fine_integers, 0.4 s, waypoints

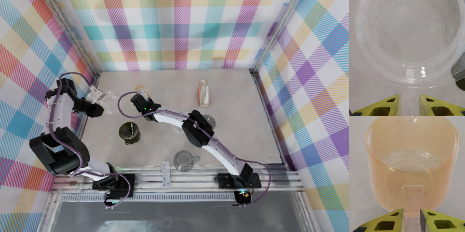R 453 193 66, 79 27 -55, 32 -95 0, 13. L 320 385 174, 35 -22 -91, -49 -87 2, 14. Camera -108 0 854, 50 1 -87, -1 -100 -1
45312,19276,6563,-26030,-4289,-14021,1314,32037,38542,17387,28591,-7453,6057,1424

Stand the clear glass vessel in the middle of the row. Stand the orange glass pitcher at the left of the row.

45273,18863,5458,-26285,-4210,-14135,0,31843,38555,17172,28634,-7468,5934,0
